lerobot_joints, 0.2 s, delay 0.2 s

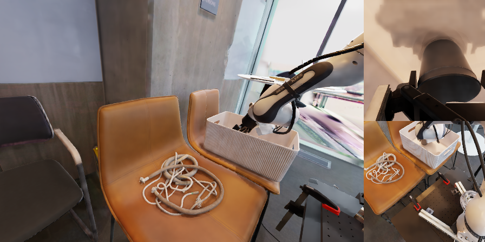R joints -29 53 8 -98 7 173 -19, 699 -256 18, 39 -2 -92, 21 97 7, 85. Camera 426 483 407, 62 -67 -41, -69 -71 12
{"j1.pos": -28.7, "j2.pos": 53.3, "j3.pos": 8.4, "j4.pos": -97.6, "j5.pos": 6.5, "j6.pos": 172.8, "j7.pos": -18.5, "grip.pos": 100}

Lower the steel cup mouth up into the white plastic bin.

{"j1.pos": -30.8, "j2.pos": 41.3, "j3.pos": 9.7, "j4.pos": -107.7, "j5.pos": 6.8, "j6.pos": 170.6, "j7.pos": -18.5, "grip.pos": 100}
